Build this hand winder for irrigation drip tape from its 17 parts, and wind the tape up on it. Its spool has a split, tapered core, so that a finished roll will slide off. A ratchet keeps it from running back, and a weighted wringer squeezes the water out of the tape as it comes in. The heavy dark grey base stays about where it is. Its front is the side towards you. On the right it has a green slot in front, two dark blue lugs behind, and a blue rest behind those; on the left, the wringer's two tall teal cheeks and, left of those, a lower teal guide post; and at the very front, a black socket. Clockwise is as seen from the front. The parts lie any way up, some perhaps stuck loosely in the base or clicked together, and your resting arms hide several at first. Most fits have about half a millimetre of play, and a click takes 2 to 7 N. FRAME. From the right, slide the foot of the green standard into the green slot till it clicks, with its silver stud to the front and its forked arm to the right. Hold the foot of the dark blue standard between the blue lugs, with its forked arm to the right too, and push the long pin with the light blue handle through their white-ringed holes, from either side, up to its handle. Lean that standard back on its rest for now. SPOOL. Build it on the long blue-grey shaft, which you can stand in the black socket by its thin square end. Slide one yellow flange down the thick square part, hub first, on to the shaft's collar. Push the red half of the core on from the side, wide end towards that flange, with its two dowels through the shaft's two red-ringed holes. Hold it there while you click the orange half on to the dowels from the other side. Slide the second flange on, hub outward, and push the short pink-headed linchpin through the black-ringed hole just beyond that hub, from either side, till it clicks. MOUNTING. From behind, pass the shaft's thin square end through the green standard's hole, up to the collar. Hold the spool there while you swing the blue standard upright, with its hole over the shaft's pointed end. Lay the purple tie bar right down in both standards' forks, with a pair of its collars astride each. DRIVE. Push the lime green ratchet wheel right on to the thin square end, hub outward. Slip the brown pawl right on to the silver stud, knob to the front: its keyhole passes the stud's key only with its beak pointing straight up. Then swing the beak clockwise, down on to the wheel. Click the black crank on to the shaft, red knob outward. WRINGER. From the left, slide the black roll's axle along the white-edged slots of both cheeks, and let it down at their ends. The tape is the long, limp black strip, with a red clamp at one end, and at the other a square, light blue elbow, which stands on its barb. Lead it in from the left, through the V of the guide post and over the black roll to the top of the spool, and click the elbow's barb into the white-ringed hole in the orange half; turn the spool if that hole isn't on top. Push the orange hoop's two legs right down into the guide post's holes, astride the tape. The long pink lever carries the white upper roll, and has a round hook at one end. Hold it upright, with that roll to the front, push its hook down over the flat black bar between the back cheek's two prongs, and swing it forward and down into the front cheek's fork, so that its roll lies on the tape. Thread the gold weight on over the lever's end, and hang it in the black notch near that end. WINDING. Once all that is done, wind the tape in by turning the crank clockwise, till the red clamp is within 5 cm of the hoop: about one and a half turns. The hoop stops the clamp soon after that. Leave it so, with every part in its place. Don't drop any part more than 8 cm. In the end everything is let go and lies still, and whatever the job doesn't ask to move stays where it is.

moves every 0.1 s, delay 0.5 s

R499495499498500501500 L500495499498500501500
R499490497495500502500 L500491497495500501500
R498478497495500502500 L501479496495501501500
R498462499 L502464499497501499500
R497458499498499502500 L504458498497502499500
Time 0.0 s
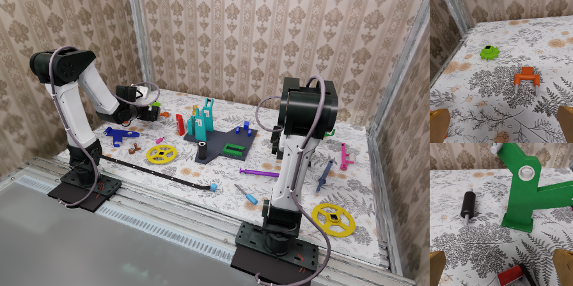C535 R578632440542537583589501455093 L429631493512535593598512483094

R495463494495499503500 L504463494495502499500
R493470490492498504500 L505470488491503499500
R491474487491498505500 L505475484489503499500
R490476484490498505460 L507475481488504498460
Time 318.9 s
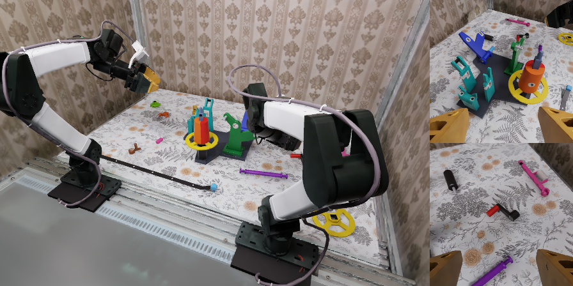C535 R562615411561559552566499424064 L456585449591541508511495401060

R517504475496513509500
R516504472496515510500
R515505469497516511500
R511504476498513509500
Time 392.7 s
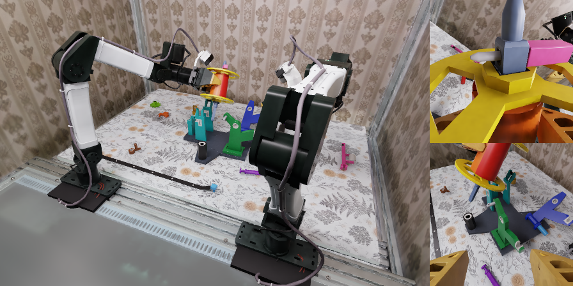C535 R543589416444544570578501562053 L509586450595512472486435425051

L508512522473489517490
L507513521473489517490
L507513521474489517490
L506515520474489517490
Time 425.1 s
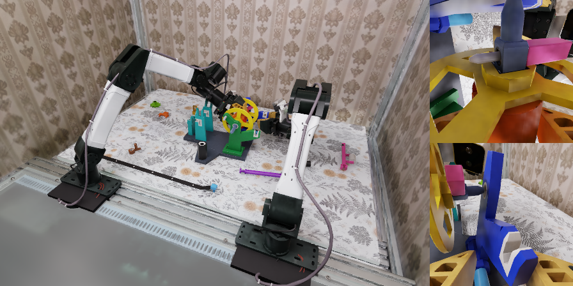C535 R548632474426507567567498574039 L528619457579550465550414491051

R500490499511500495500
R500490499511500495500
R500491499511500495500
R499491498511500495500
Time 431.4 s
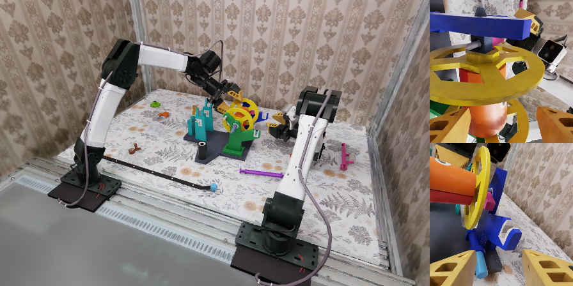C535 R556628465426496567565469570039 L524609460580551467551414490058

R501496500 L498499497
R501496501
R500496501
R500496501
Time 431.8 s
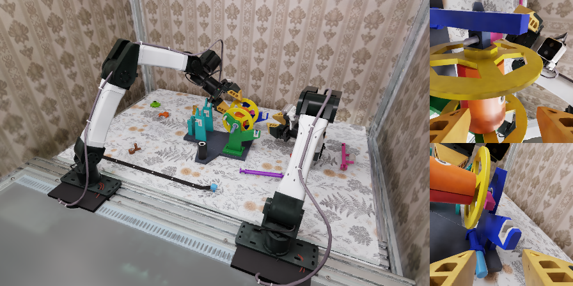C535 R556628464426496567565469570039 L523608459579551466551414490058

R500496501
R501496501
R501497501
R501497501
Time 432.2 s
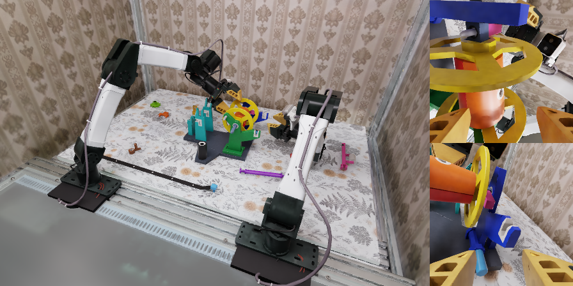C535 R556628464426496568565469569039 L523608458579550464551414491058

R501497501
R500497501
R500497501
R500498501
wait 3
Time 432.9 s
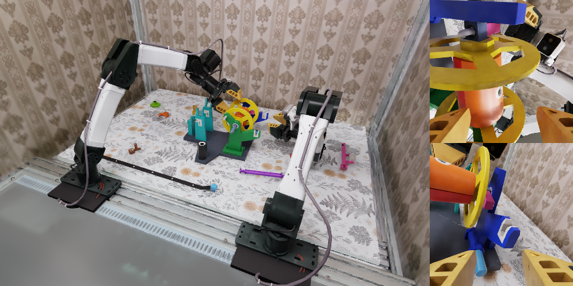C535 R557627464427496568565468569039 L523607458579550464551414490058

R506492493498499500500 L492488502
R513484486496498501500 L483475503502500501500
R516482484496498500500 L475465505508501498500
R514487484495498499500 L471459506514502496500
R506499488494497500500 L476471502513503496500
R500507490492496501500 L474487498515504498500
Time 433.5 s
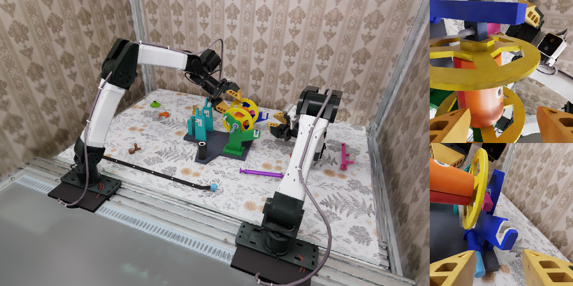C535 R557627464427496568566468568039 L523607458579550464551414490058

R500511491492496501500 L472502494517505500500
R500511490492497500500 L466511492520505501500
R501509490493497499500 L463514492522504501500
R499509490494497499500 L464513494524504500500
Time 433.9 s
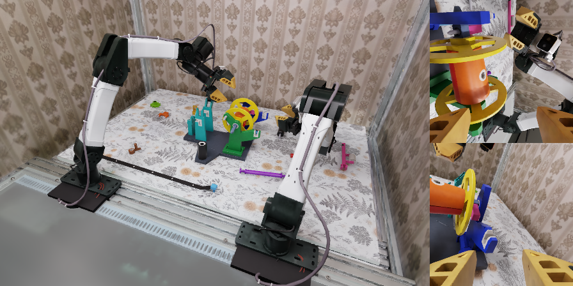C535 R563618462429497570567465566039 L516595461581549469546413483058

R498510490494497500500 L466511496526504500500
R497510490494497500500 L468510499527504499500
R497507490495497499500 L469510500528504498500
R497504490496496498500 L469510500527505498500
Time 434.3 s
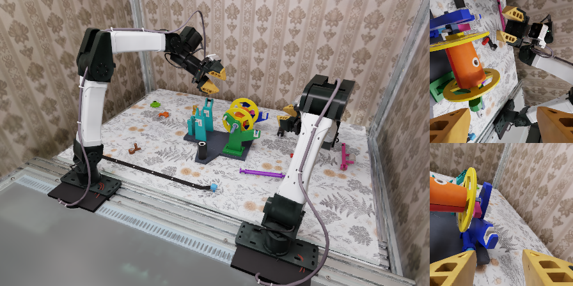C535 R564618461429501570566467567039 L507589458583549474539415465058

R497503491496497498500 L469510500527505498500
R496503490496497498500 L470509499527505497500
R495505488495497498500 L469510497526505498500
R495504487494497498500 L469510497526506498500
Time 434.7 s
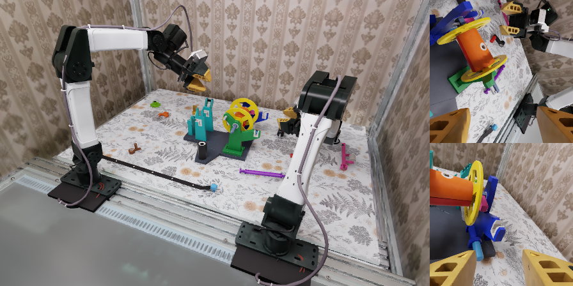C535 R564620458429506570565469569039 L495587454584551481534424445058

R495502486494497498500 L469510497525506498500
R493502484494496497500 L469512497525506499500
R492502483493496497500 L469512495524506498500
R492503481492496496500 L469510494523507498500
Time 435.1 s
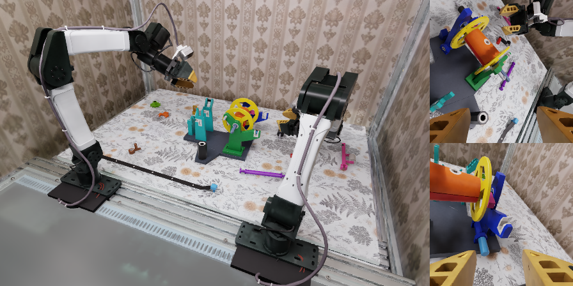C535 R563621456428511569563468571039 L484585452586550489527438426058

R491504479490496495500 L470509493522507498500
R490506475488495492500 L474509493520508498500
R489507473487494490500 L477512491516508499500
R488508469485494488500 L482514491511507500500
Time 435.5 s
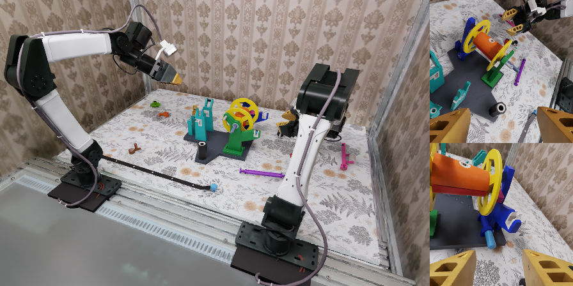C535 R563622453428519567560466573039 L473584450588547499521459411058

R486509466483493487500 L486515492507506500500
R486509465482493486500 L490517495503505501500
R486509465481494486500 L493518498500503502500
R484510465480494486500 L497519498497502502500
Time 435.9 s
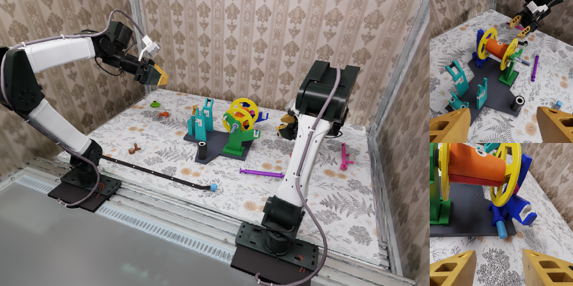C535 R562625448430532563554467577039 L462581449590542509517484403057

R481511464479494486500 L499519497495502502500
R481514462478494486500 L500519497494502502500
R481517460476495487500 L501517498494502502500
R482518459476495487500 L501517498493501502500
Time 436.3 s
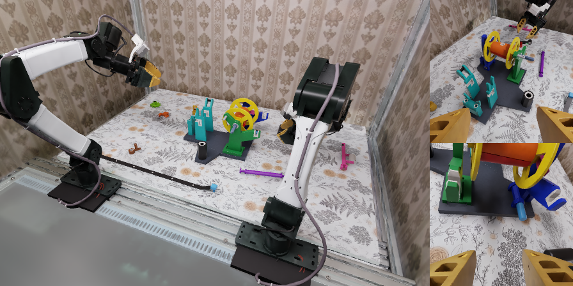C535 R562628440436553556546468583039 L457580449591539512514498401057

R482518458476495487500 L501517498493501502500
R482517458476496487500 L501516498493501502500
R482515458476497487500 L501512499494501501500
R484516464479498488500 L501508500496500501500
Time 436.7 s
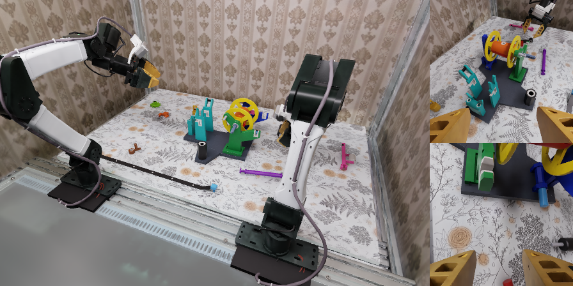C535 R561629432447572545536472589039 L456580449591539512513501401057

R487517470482499490500 L501504500
R488519475484500493500
R489518478486500496500
R489515481489500499500
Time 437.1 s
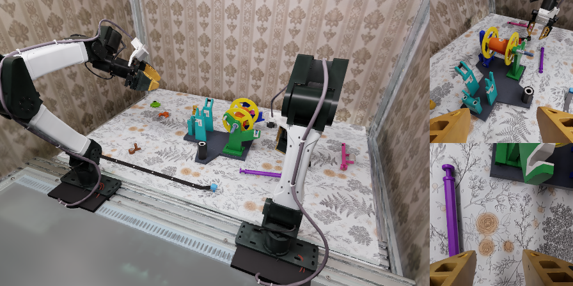C535 R559633423461587530527480594039 L456583448591540510512498401057

R489513484491500500500
R488512486492500502500
R487510488493499502500
R486510488493499503500
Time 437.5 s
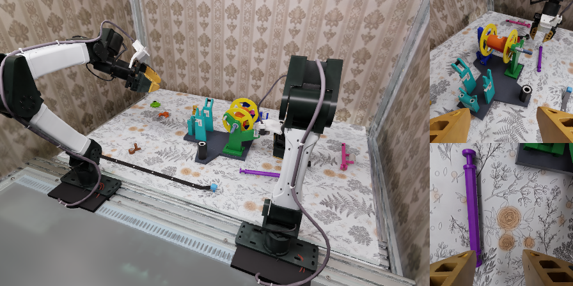C535 R557636417474595518523488597039 L456585448591541509512496401057

R487509489494499503500
R489507490494499504500
R490505492495500504500
R491504492495500504500
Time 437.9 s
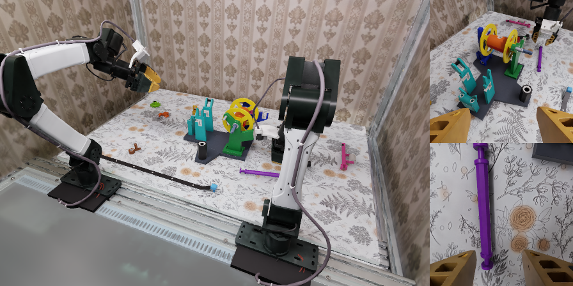C535 R556639414477596513522492597039 L456585448591541509512496401057

R491505492495500504500
R491505492495499504500
R491504492495499504500
R492504493496500504500
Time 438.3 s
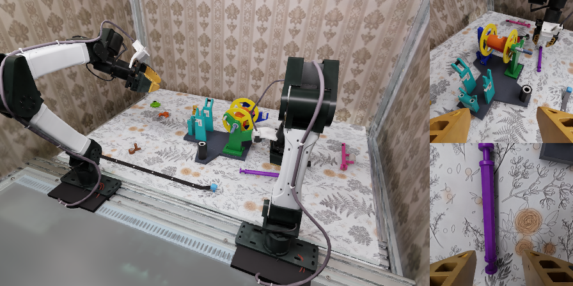C535 R555641413478597511522494597039 L456585448591541509512495401057

R493504493496500504500
R494504493496500503500
R495503495497500503500
R497502497
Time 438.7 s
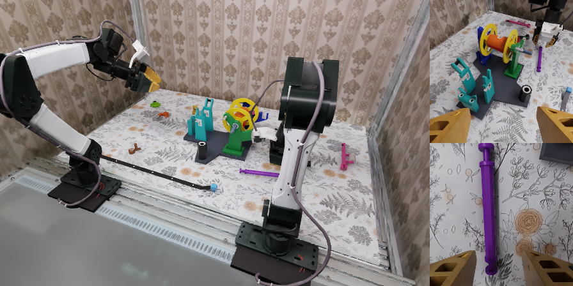C535 R555641413477597511522494597039 L456585448591541509512495401057

R499502498
hold
hold
hold
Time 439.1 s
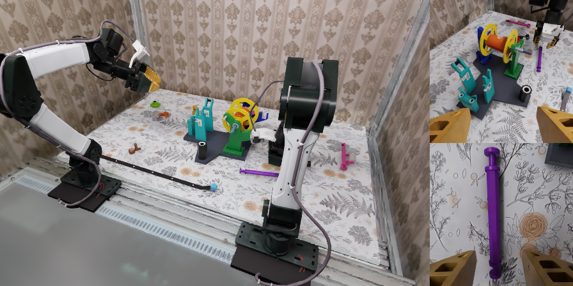C535 R553641412476597509522496598039 L456585448591541509512495401057

hold
R501503501
R500505503
R500508504501501500500
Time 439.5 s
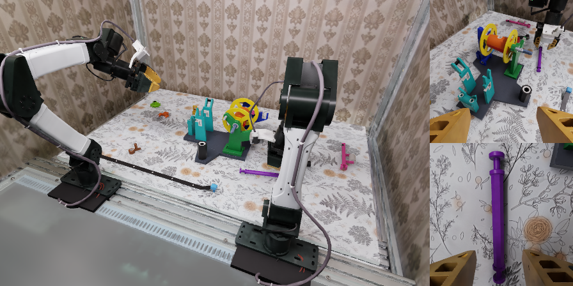C535 R552642411474596508522498598039 L456585448591541509512495401057

R500506505
R499506507503501499500
R500506509504500499500
R499507510505500499500
R499508510505500499500
R499508510505500499500
R500507511505500499500
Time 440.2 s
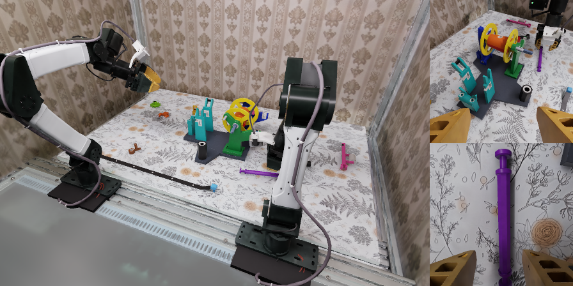C535 R552644409473596505523501597039 L456585448591541509512495401057

R499507511504500499500
R499508511504500498500
R499507511504500498500
R499508511505500498500
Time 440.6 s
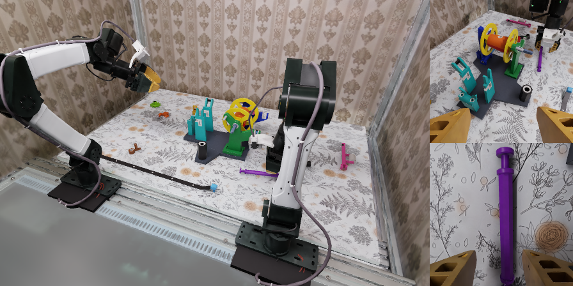C535 R551646409473596505523502597039 L456585448591541509512495401057

R500508511505500498500
R500507511505499498500
R500508511505499499500
R500508512505500499500
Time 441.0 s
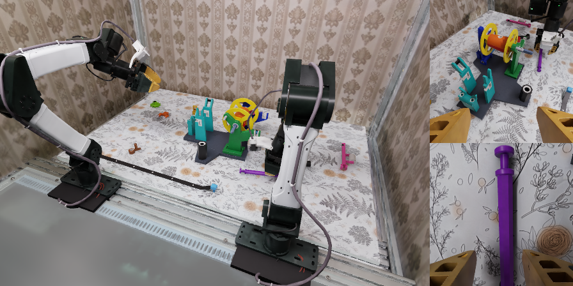C535 R550649409473596505523502597039 L456585448591541509512495401057

R499508511504500499500
R498507510504499499500
R498506508504499499500
R498506507504499499500
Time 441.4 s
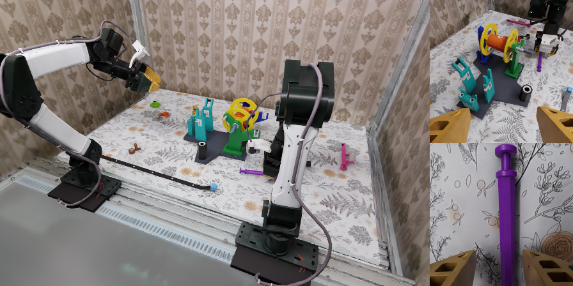C535 R550651409473596505523502597039 L456585448591541509512495401057

R499504508504499499500
R500502510504499499500
R501500510504500499500
R501500510504500499500
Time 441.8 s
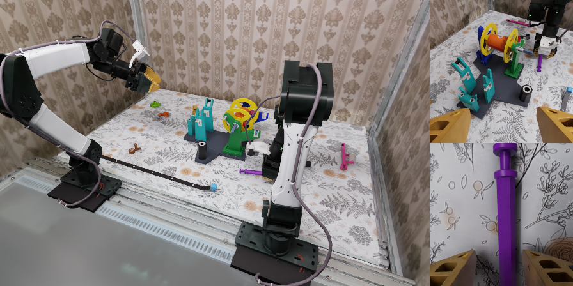C535 R549654409472596504523502597039 L456585448591541509512495401057

R501499510504500499500
R500500500500500500500
hold
hold
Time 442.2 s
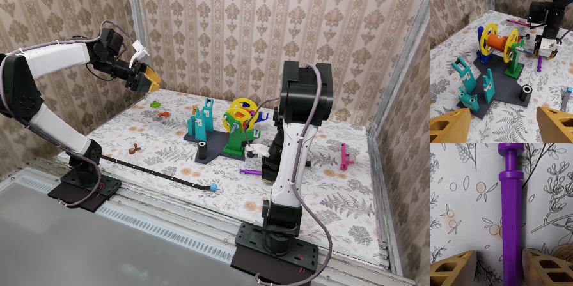C535 R549655408472596504523503597039 L456585448591541509512495401057

hold
R500497500
R501494499
R502493501
R503493504502500499500
R503493507503500499500
R503493510504500499500
R504493512505500498500
R503493513506500498500
R503493513506500498500
R503493513506500498500
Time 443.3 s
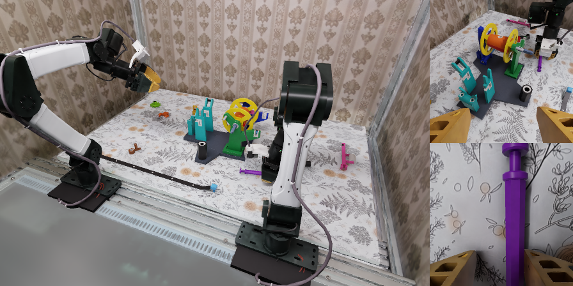C535 R548655408472596503523504597039 L456585448591541509512495401057

R503493513506499498500
R502493513506499498500
R503493513506499498500
R503494512505500498500
R502494511505500498500
R501496507503500499500
R501497503
R501499501
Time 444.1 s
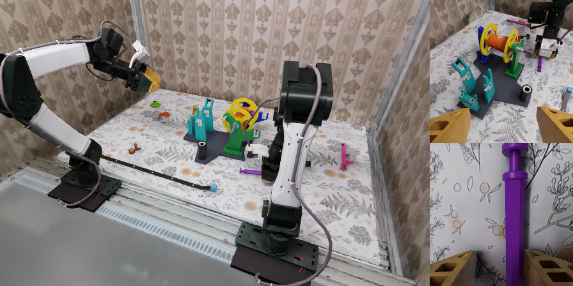C535 R548655408472596503523504597039 L456585448591541509512495401057

hold
hold
R501502500
R501504501501500499500
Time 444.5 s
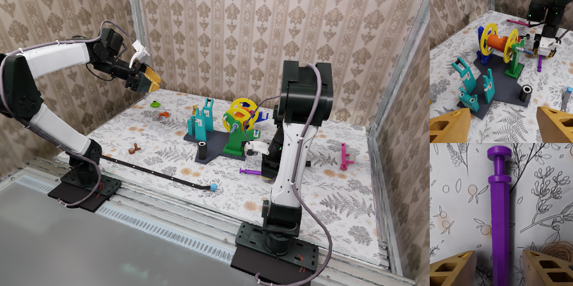C535 R549654411473596507522499597039 L456585448591541509512495401057

R500505500
R499506498499500500500
R499506495
R499505494
R499506494
R499506494
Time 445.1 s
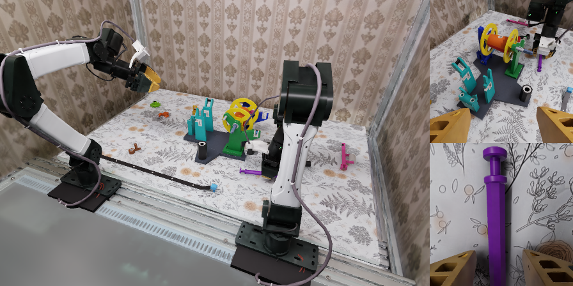C535 R549653412473596508522498597039 L456585448591541509512495401057

R499506494
R499505494
R499505494
R499505494
R499505494
R499504496
R499503497
R500503498
R500502499
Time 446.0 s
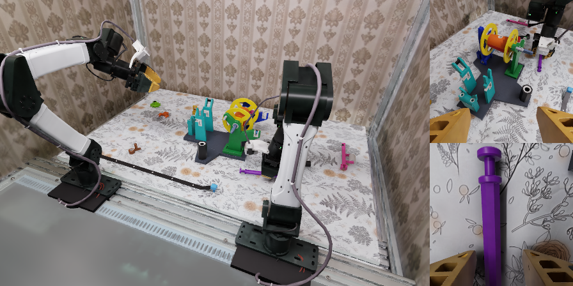C535 R549654412473596509523497597039 L456585448591541509512495401057

hold
hold
hold
hold
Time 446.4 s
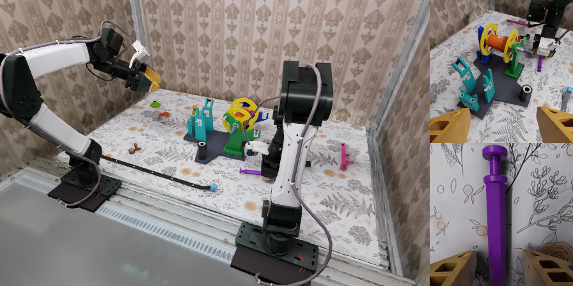C535 R549654411473596508523498597039 L456585448591541509512495401057

R500500500500500500461
R500500500500500500461
R500500500500500500483
R500500500500500500487
R500500500500500500487
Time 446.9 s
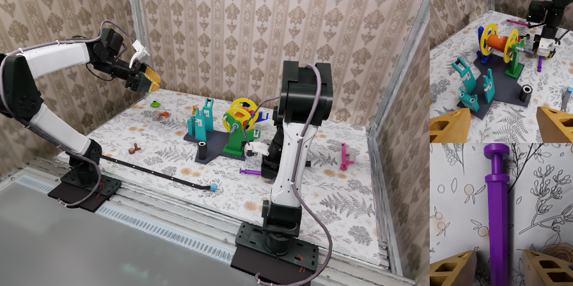C535 R549655411473596507523499597039 L456585448591541509512495401057

R500500500500500500487
hold
hold
hold
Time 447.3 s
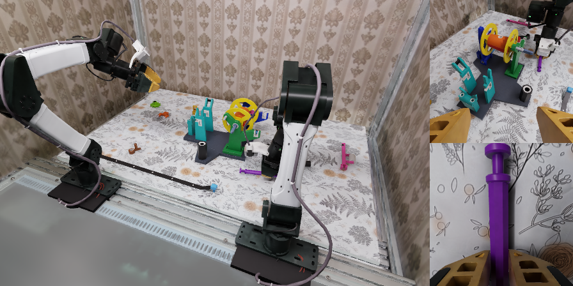C535 R549655411473596507523499597014 L456585448591541509512495401057

hold
R498488494498500501490
R496477489495501502490
R496456489495503502490
R496436495497504502490
R497422503499508503490
R496420503497512504490
R495422503494517507490
R494422503493521509490
R494428506494524510490
R493437508493526511490
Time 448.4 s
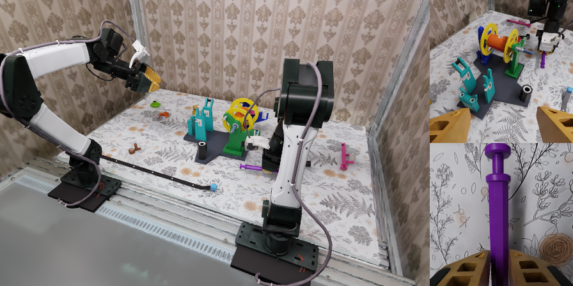C535 R548645410472596504524503597014 L456585448591541509512495401057

R494455509492527512490
R496466513492528513490
R497475515494529513490
R499479518495529512490
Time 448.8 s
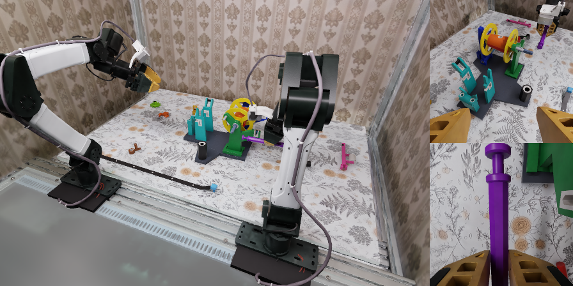C535 R549622417472596509537502593014 L456585448591541509512495401057

R499483519496529512490
R499485520496529512490
R500487521497529512490
R501487523498530512490
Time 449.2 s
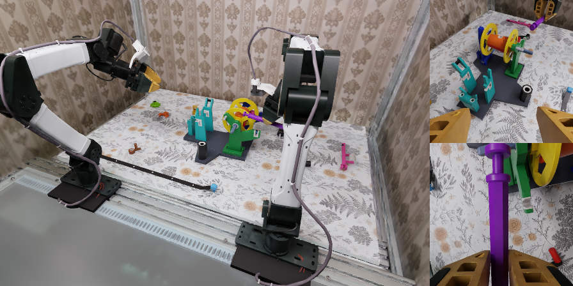C535 R547609422468594513557508582014 L456585448591541509512495401057

R502488526499530512490
R503488529500530511490
R503489531501529511490
R504490532501529510490
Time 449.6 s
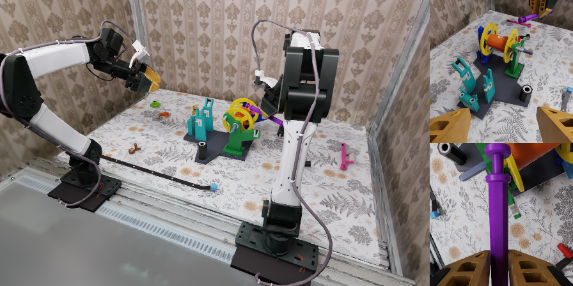C535 R546606427465592515575518564014 L456585448591541509512495401057

R504490532502529510490
R505491534503529510490
R505491534503529509490
R504494534502529509490
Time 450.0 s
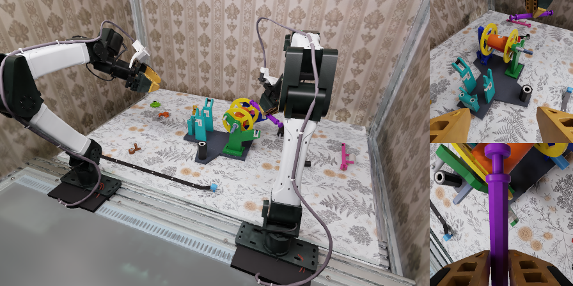C535 R545607431462591518587528540014 L456585448591541509512495401057

R504497534502528510490
R505499534502528510490
R504500535503527510490
R502501535504526510490
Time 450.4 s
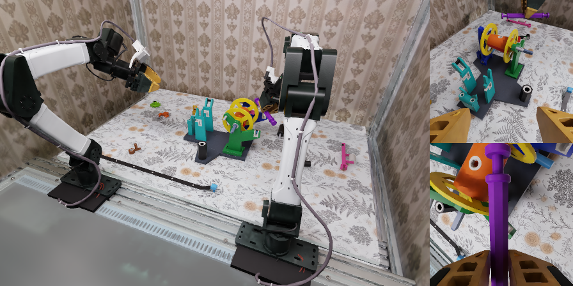C535 R545607436463589524593535514014 L456585448591541509512495401057

R500509530504520508490
R499514523504515506490
R500515518504510504490
R501510517505507503490
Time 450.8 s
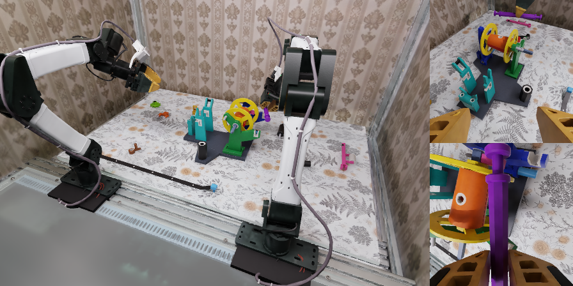C535 R546608444465588532590541487014 L456585448591541509512495401057

R502505516506504501490
R502503515507502501490
R501504513506501500490
R501504511506501500490
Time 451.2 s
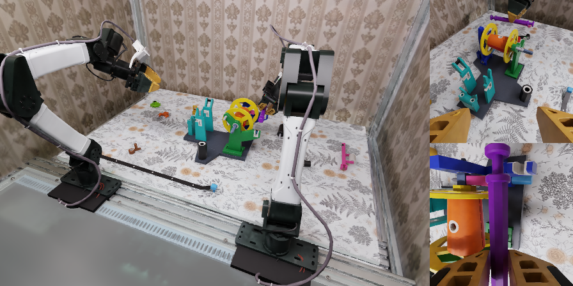C535 R545614448465587535583546469014 L456585448591541509512495401057

R501501512506500500490
R501501510505500500490
R500500509505500500490
R500501508505500500490
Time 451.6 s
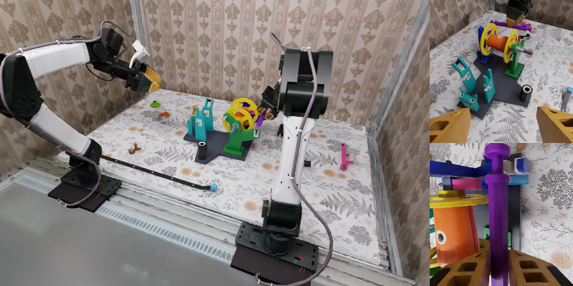C535 R545618449465587536581547465014 L456585448591541509512495401057

R500500508505500500490
R501496510506500500490
R501494510506500500490
R501494510505500500490
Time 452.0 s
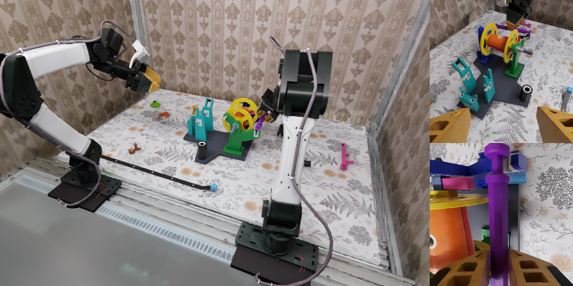C535 R545620449465587536581547464014 L456585448591541509512495401057

R501494509505500500490
R501494509505500500490
R501494509505500500490
R500495507504500500490
